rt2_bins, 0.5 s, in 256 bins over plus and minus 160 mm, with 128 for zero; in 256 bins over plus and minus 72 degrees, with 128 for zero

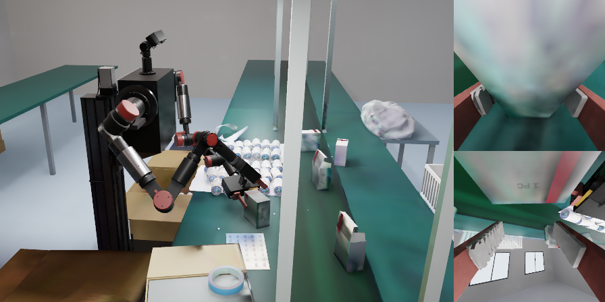R 488 -205 168, 60 36 -71, -51 86 0, 59. L 458 -179 60, 48 -80 -35, -86 -52 0, 57. Camera 530 -1771 871, -10 93 -34, 99 11 0

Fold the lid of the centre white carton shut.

0 128 128 128 128 128 128 42 128 128 128 128 128 128 3
